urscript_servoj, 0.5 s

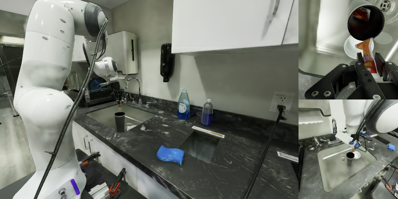R joints -2 17 34 -115 -27 121 127, 516 248 121, 5 -25 -97, 98 18 0, 27. Camera -101 -460 400, 79 54 -27, 56 -83 -1
servoj([-0.0319, 0.2909, 0.6017, -2.0029, -0.4684, 2.1057, 2.2096])
rq_move(178)

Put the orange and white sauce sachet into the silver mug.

servoj([-0.0088, 0.3288, 0.5854, -1.9592, -0.4880, 2.0893, 2.2031])
rq_move(255)
